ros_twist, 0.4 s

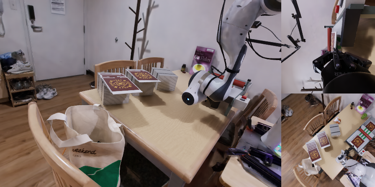R 380 -178 142, -5 -100 -1, 0 1 -100, 4. Camera 152 821 439, 58 -70 -42, -71 -68 15

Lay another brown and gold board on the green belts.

twist: {linear: {x: 0.001, y: -0.010, z: -0.026}, angular: {x: 0.00, y: 0.00, z: 0.00}}
gripper: {position: 0.000}
